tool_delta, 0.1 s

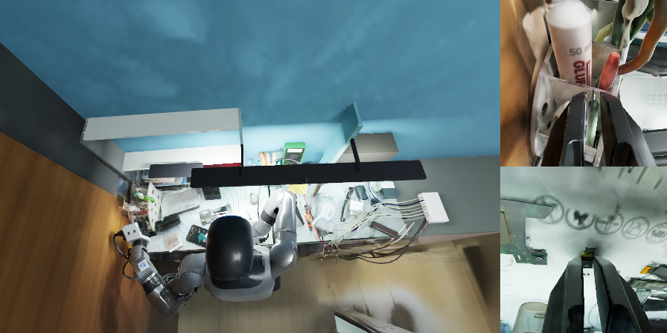R -15 1033 194, -7 96 27, -96 1 -29, 8. L -441 922 191, -28 38 88, 95 -1 30, 10. Camera 1046, 0 91 42, 100 1 0

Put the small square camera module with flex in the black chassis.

R499519481497500492492 L499500500500500500512
